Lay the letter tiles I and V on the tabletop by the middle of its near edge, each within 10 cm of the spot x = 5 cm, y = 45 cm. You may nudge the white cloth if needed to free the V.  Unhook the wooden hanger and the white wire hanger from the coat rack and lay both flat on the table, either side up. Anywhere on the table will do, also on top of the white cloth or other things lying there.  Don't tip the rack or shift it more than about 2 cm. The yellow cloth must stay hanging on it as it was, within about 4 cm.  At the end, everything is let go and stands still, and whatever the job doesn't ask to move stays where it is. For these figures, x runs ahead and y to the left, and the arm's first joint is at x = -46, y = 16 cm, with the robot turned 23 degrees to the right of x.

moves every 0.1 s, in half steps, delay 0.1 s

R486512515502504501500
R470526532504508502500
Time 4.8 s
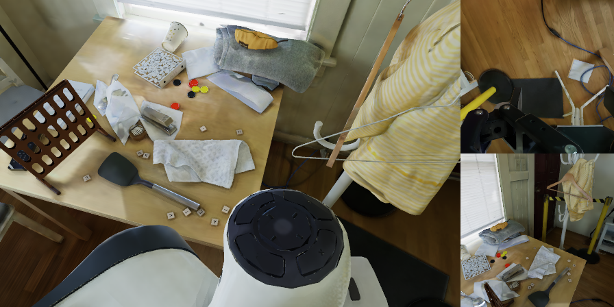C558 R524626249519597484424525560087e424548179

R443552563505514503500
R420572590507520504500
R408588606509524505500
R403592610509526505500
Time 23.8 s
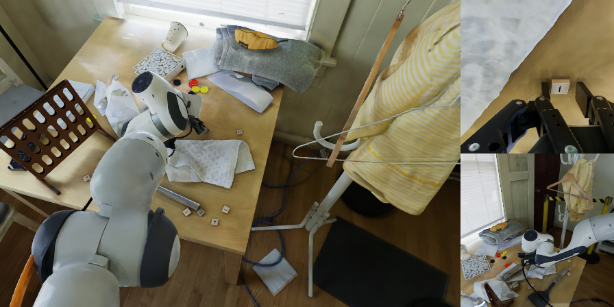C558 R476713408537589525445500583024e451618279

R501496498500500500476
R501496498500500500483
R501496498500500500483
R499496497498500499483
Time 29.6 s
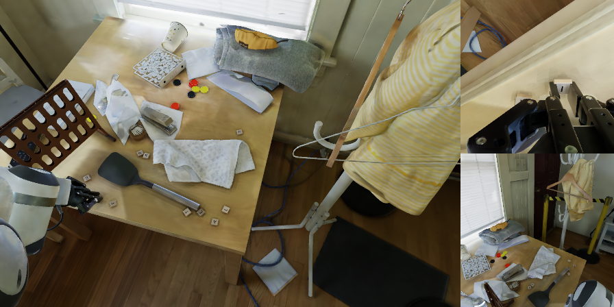C558 R398712339535589529437499577028e423571256

R502498496498500499507
R502498496
R502498496
R502498496
R502498496
R502498496
R502498496
R502498496
R498480495
R496460491
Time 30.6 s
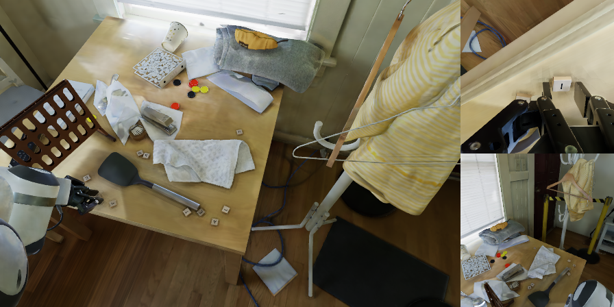C558 R398712339535589529437500577031e423570255

R501428485500500500500
R510402476501502503500
R551388466501504507500
R590384456500508513500
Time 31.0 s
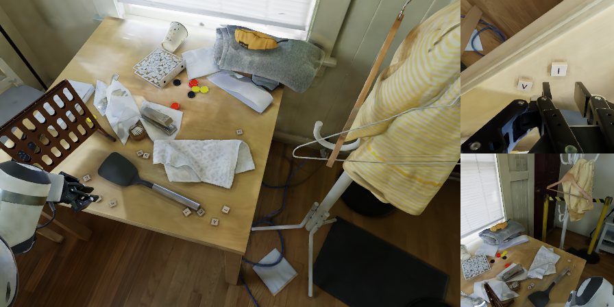C558 R400699337534590528438498579031e427562247

R624386447501510516500
R637390442502510521500
R637394440503510524500
R633394438505510525500
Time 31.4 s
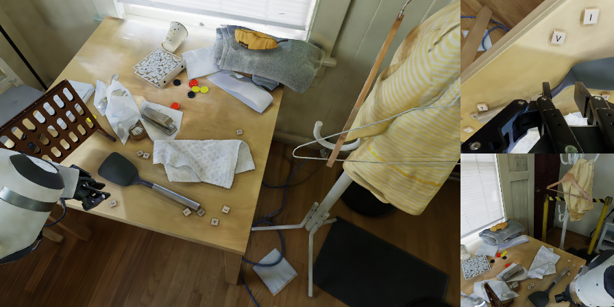C558 R418685332529592526444495582031e435553233

R629392440506510523500
R628390444508510524500
R627390448509510522500
R628390451511510523500
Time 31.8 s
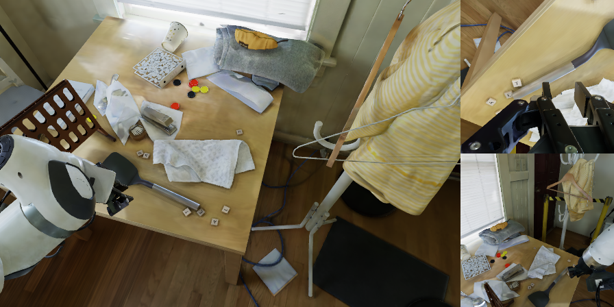C558 R441668323520595524452489587031e443545211

R629390454514508521500
R629390454518508518500
R631390455520506513505
R632390453524506510505
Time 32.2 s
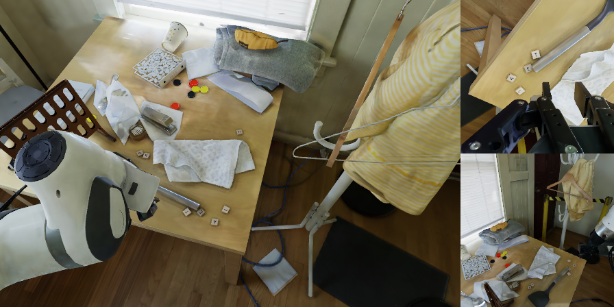C558 R459655317513595529457479588032e446544194

R632390453528504507508
R633390451531502505500
R632388453535502502510
R633388456541500499506
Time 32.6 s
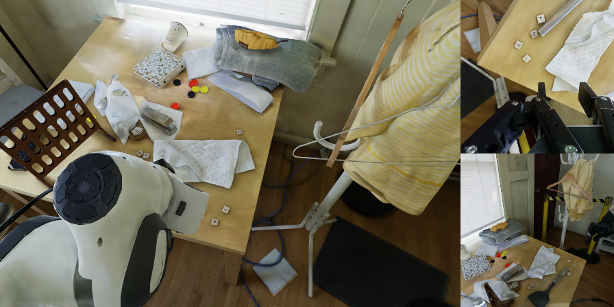C558 R480640310511591541460467585041e448547175

R634386458549498496512
R637386460554498492507
R639388461557498489513
R639386461560498488507
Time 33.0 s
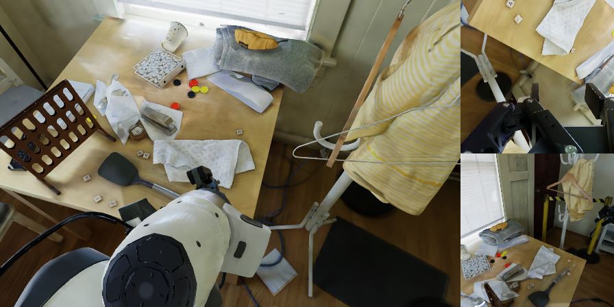C558 R503622302513576563458447573058e450555157

R639386461561498486513
R639384461563496487507
R638382463563496487515
R640380464563496487511
